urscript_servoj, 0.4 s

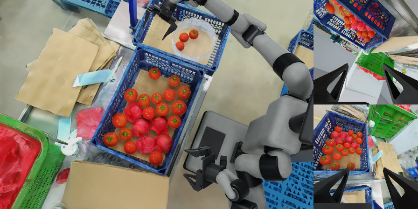R joints -46 33 -2 -85 7 11 -91, 596 -165 530, 22 80 -56, 95 -3 32, 89. L joints 47 68 126 -141 26 -38 -87, 279 266 552, 78 1 -63, -35 83 -43, 89. Camera 366 327 1448, 10 -23 -97, -92 -40 0
servoj([-0.7983, 0.5802, -0.0297, -1.4777, 0.1182, 0.2005, -1.5957]) # right
rq_move(2) # right
servoj([0.8167, 1.1911, 2.2041, -2.4618, 0.4586, -0.6634, -1.5101]) # left
rq_move(3) # left

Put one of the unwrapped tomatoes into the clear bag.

servoj([-1.0774, 0.4623, -0.4006, -1.3086, 0.0499, 0.3519, -1.6194]) # right
